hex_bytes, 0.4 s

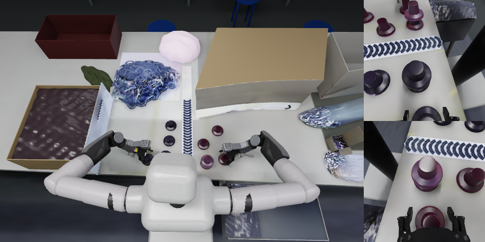R 235 1258 406, -60 80 -8, -13 1 99, 70. L -207 1260 411, 59 80 -10, -15 -1 -99, 70. Camera 1326, -1 89 46, 100 1 0

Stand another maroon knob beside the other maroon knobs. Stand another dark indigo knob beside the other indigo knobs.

AB97D083584880B7B8000AA677982082C8017C0000
